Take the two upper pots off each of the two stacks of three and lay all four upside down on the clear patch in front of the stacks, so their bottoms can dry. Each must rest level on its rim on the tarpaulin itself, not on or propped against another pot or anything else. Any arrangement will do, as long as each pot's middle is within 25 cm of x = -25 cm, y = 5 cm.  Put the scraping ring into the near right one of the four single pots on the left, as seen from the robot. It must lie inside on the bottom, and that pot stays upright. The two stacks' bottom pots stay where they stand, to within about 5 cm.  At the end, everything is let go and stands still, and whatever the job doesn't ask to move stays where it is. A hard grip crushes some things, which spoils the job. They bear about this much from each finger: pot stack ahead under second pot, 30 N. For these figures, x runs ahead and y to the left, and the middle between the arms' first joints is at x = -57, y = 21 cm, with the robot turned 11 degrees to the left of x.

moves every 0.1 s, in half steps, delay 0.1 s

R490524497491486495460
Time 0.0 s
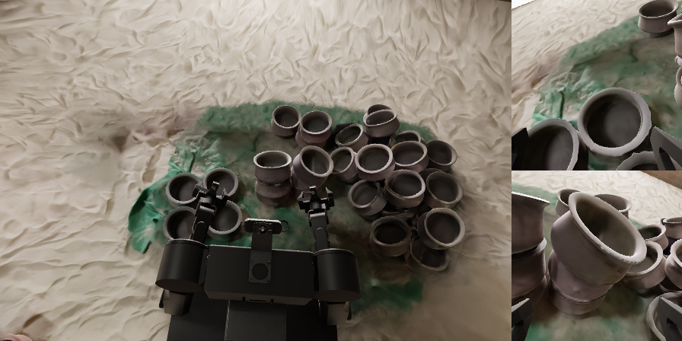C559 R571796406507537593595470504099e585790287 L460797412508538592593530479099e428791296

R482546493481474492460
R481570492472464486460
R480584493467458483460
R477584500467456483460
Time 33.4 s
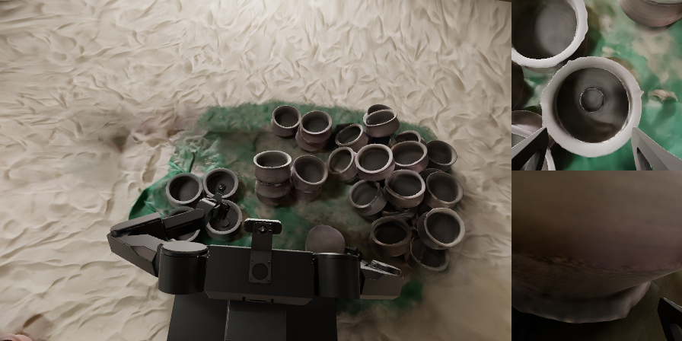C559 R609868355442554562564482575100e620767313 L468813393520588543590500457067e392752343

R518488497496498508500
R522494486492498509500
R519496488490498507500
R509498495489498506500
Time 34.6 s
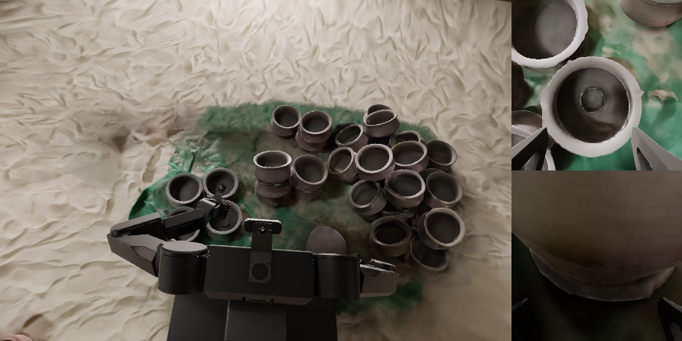C559 R609869346433553552563502578100e617768316 L468813393520588543590500457067e392752343

R511494514
R508496507
R507498502
R504498502
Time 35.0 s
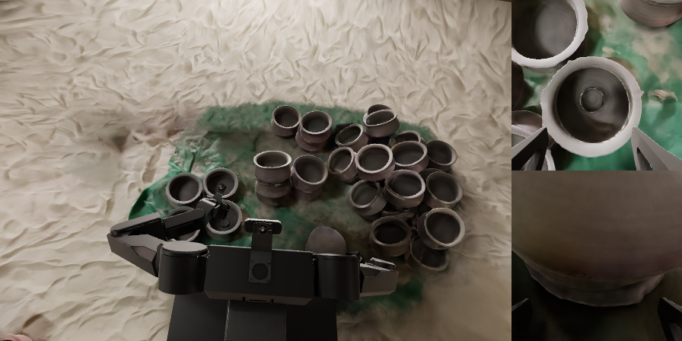C559 R610868348434553553562501578100e617768317 L468813393520588543590500457067e392752343

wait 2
R494500512
R489498521500504500500
R485494529
R476488531504506505500
R479480529504504505500
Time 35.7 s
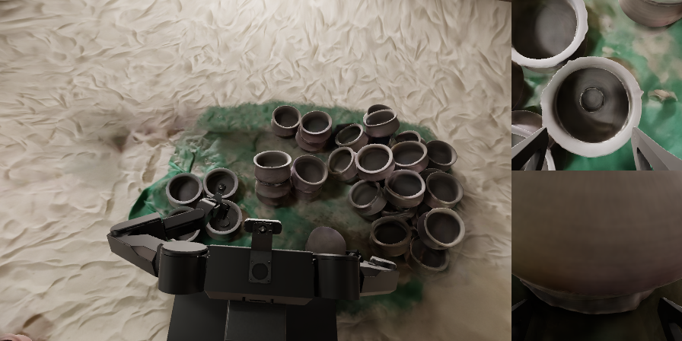C559 R609869351435555553563500577100e618767317 L468813393520588543590500457067e392752343

R479468521506502508500
R477466520507498510500
R470466520509494511500
R461476525506488511500
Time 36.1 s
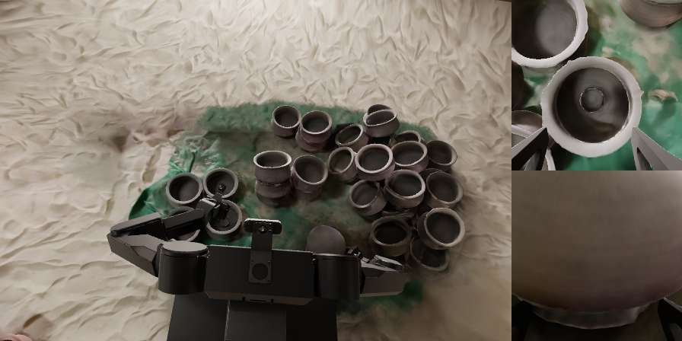C559 R607865354435554553563500578100e621764316 L468813393520588543590500457067e392752343

R454480533506482511500
R456484544508480507500
R442492540505480506500
R428496535503480508500
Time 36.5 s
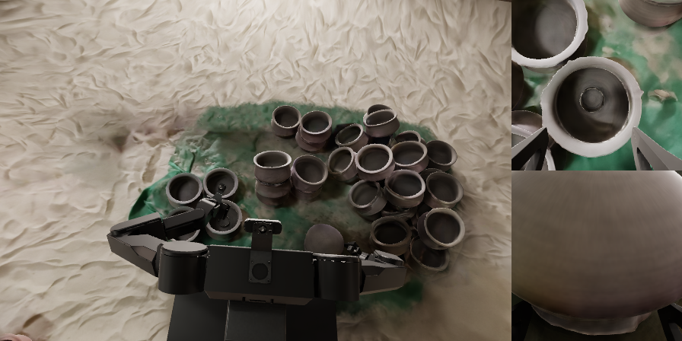C559 R605862357429553546554499584100e621762320 L468813393520588543590500457067e392752343

R425498530502478509500
R424498526500480510500
R424500523502482509500
R427500516502482509500
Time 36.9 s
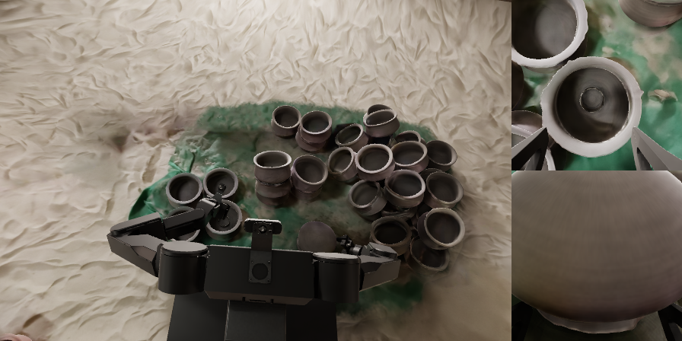C559 R598862363423552537543499590101e618763326 L468813393520588543590500457067e392752343

R425498515500482510500
R422498517500484510500
R422498517500484507500
R421498513500484507500
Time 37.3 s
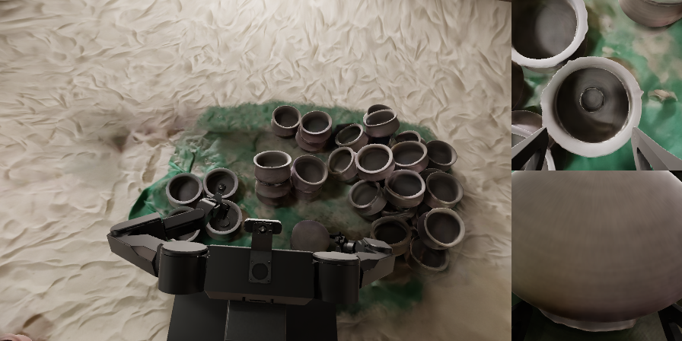C559 R591863366421553530535499594101e615763330 L468813393520588543590500457067e392752343

R416494509500484510500
R406496509500484513500
R402494510500482513500
R403496512500482513500
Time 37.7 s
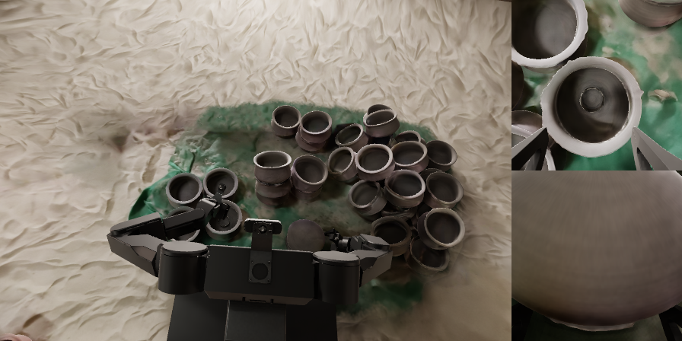C559 R585863368419554524528499596101e613763333 L468813393520588543590500457067e392752343

R407494511500482513500
R410494508500482510500
R419494507500482510500
R416488506500484510500
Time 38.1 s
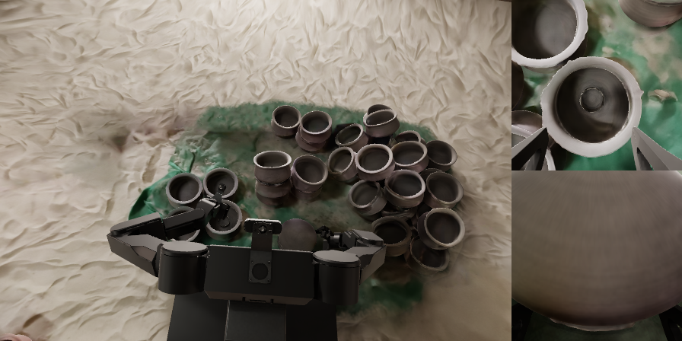C559 R576863370417553516519499598101e609764337 L468813393520588543590500457067e392752343

R411492506500486510500e476512511
R411486503501486512500
R404488503500486513500
R401482503498486514500
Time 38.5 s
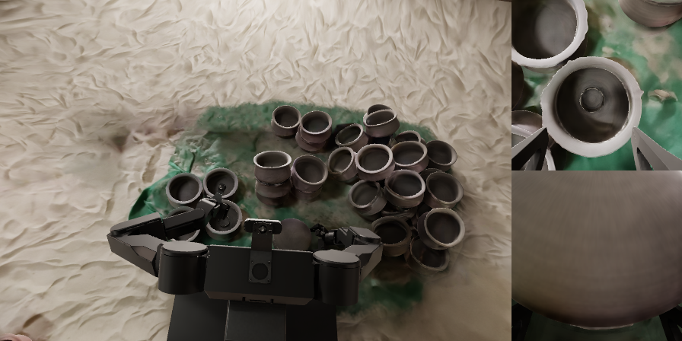C559 R570863372417554510512500599101e607764339 L468813393520588543590500457067e392752343

R401484506500486513500
R407482504501486512500
R409484500501488512500
R409484497500490513500
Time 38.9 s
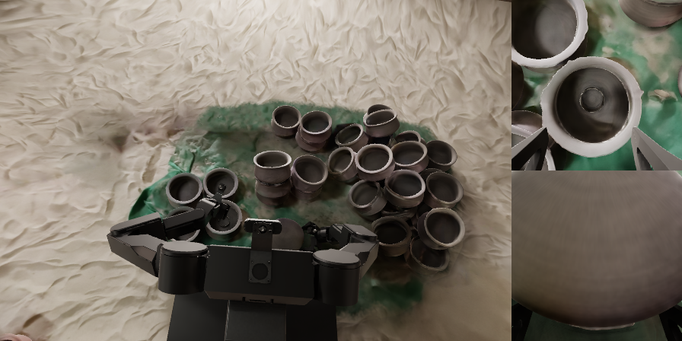C559 R561862373416554506507500600101e605765342 L468813393520588543590500457067e392752343

R405486495500490513500
R401482493500490513500
R398480492500492513500
R399478490499494516500
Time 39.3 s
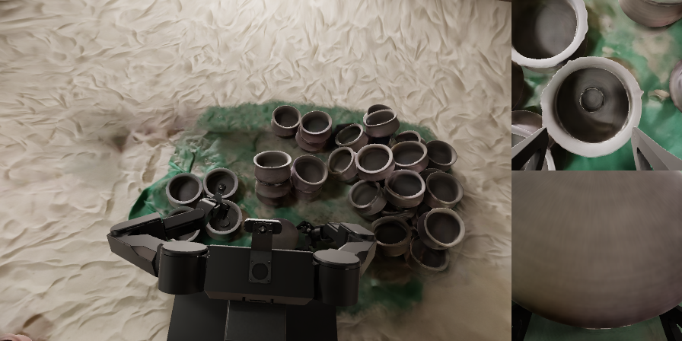C559 R554863374417555503503500600101e603765343 L468813393520588543590500457067e392752343

R399474490499496516500
R402474487501496514500
R402474484499496516500
R409478480498496514500
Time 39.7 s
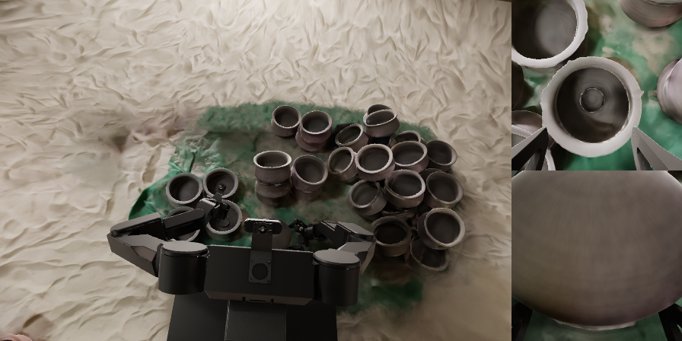C559 R546860374416555502502499600101e603765343 L468813393520588543590500457067e392752343

R416482479498496514500
R420486475497496515500
R432488474497496512500
R436484473497496512500e491520482
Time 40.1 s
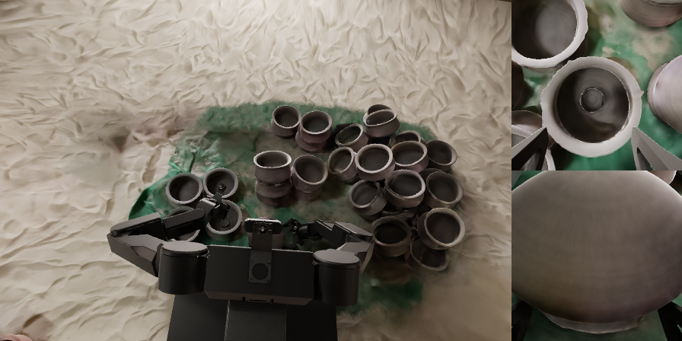C559 R539859375416554503502499600101e602766342 L468813393520588543590500457067e392752343

R439482474497496512500e494518482
R438486475497498512500
R439486474496496511500
R438486472496496511500
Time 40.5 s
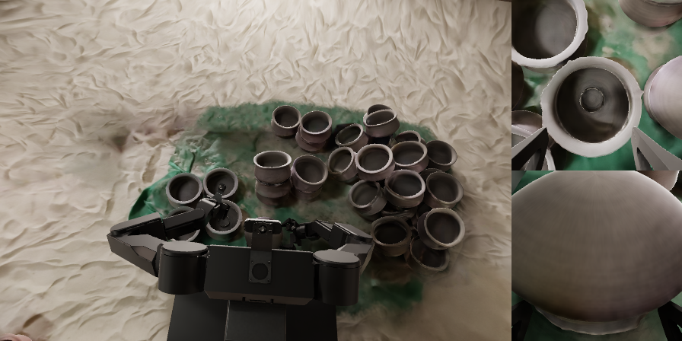C559 R537858375416554503503499600101e602767341 L468813393520588543590500457067e392752343

R438482472497496512500
R444484473497496512500
R449482473497496512500
R453486475497496512500
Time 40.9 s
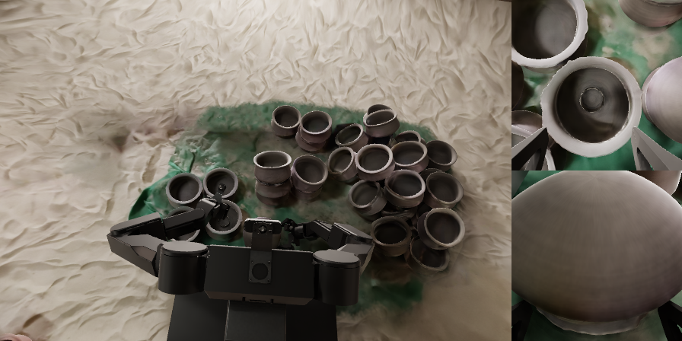C559 R534857375416554503502498600101e602767341 L468813393520588543590500457067e392752343

R455486474497496512500
R500500500500500500500
hold
R496498498
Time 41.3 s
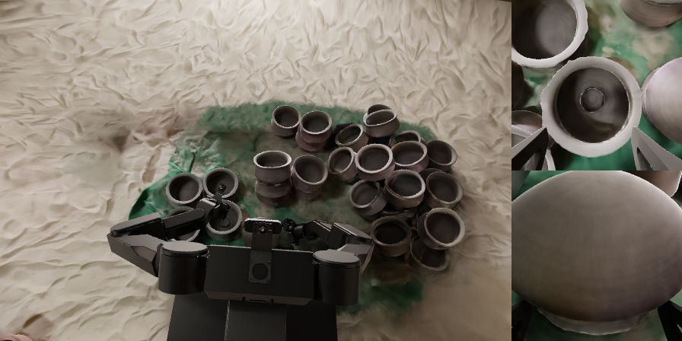C559 R534857375416554503503499600101e602767341 L468813393520588543590500457067e392752343

R490494497
R492494496
R492496496
R489494496
R490496497
R492496496
R492496496
R492498496
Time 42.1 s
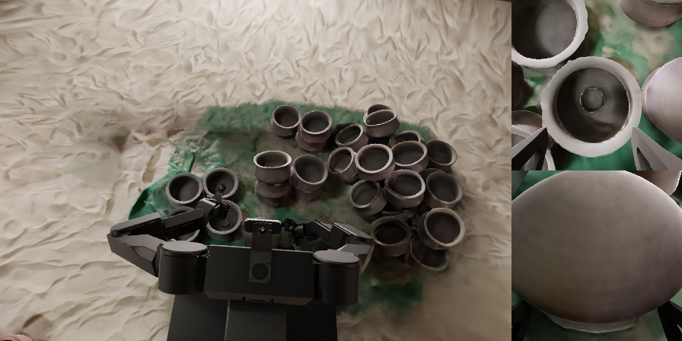C559 R535857375416554503503499600101e602767341 L468813393520588543590500457067e392752343

R493498498
R494498499
R494498499
R494498499
R494498499
R512504499
R529510498
R556494497491508495500
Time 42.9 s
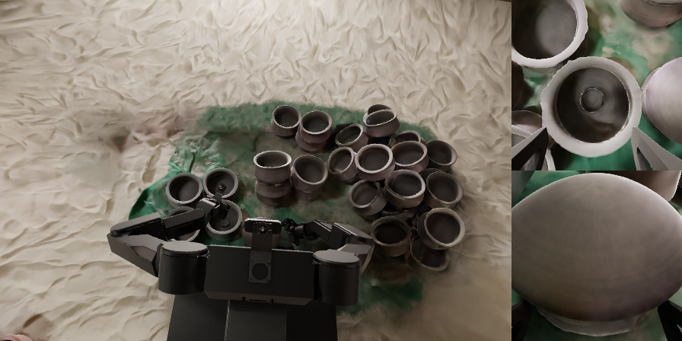C559 R534856375414551503502498600101e603767340 L468813393520588543590500457067e392752343

R576476497483514488500
R595432508474526490500
R604410524466536486500
R589402540469538486500
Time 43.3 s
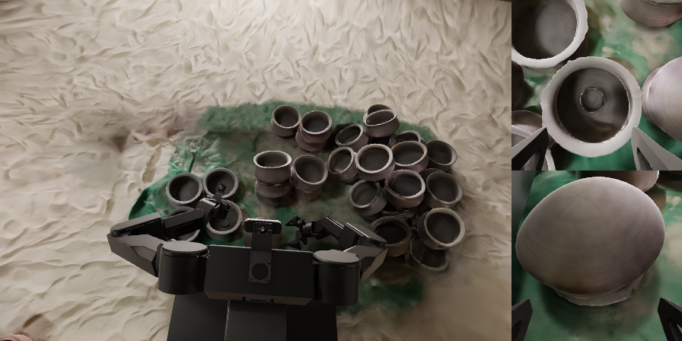C559 R546847375418556505517515597101e613761336 L468813393520588543590500457067e392752343

R567412544467540487500
R545418551469542489500
R531422557470542488500e532472476
R518424559469540486500e523476487
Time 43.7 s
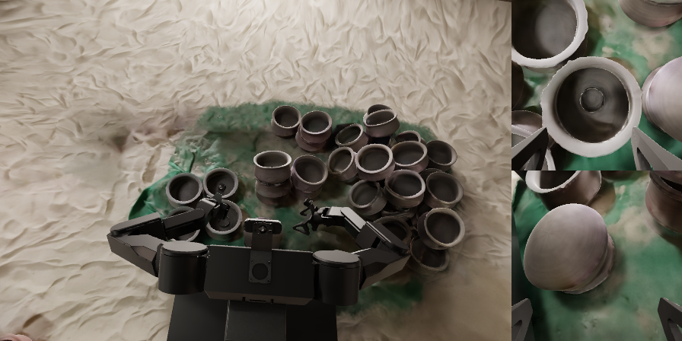C559 R556828386426566514548537580101e625752330 L468813393520588543590500457067e392752343

R510420568470544488500
R496424566473540488500
R490416579477542487500
R484422581475544487500
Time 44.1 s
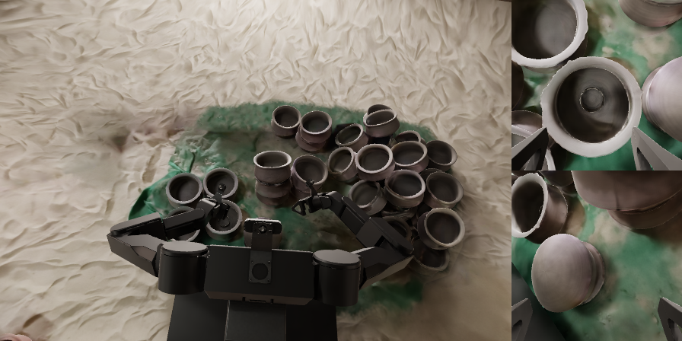C559 R557815399440577519575546548101e626749331 L468813393520588543590500457067e392752343

R466424574474540490500
R463432574474540490500
R470436576473542488500
R475446575470542488500e435488586
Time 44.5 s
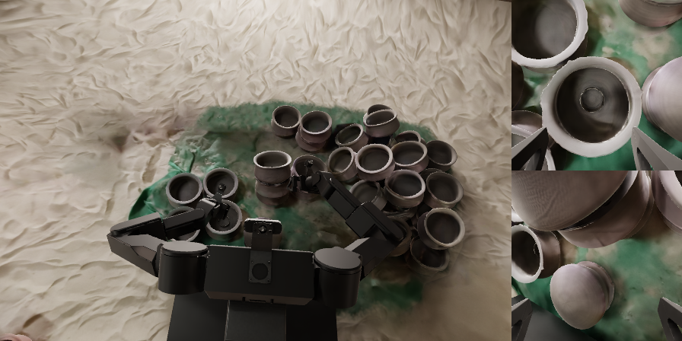C559 R552801413455587519589544510101e619747343 L468813393520588543590500457067e392752343

R476452574470544488500e426478590
R485468572471548485500
R492472569468546482500
R496484564465546481500
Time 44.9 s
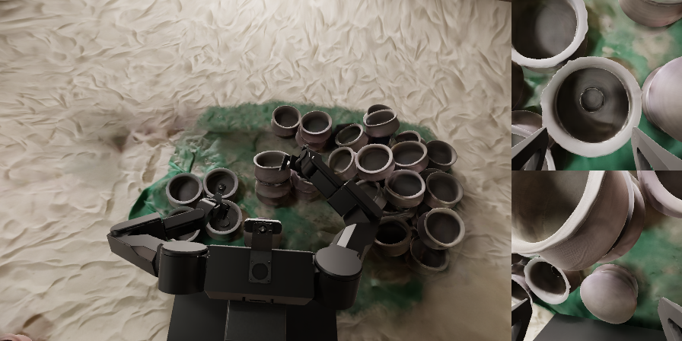C559 R544791425466594510590535473101e604742361 L468813393520588543590500457067e392752343

R501490560465548481500
R509502551464550480500
R514506545464550480500e402422563
R520514533468546482500e408428548
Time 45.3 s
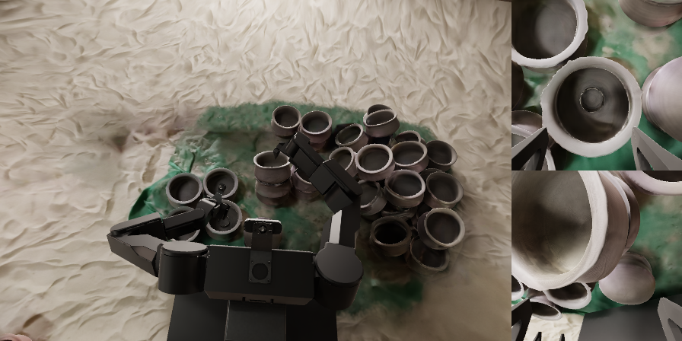C559 R539788434477597494579516441101e585731376 L468813393520588543590500457067e392752343

R532512528473540478500
R534516514478534484500
R529516508483528488500
R528508504491518495500
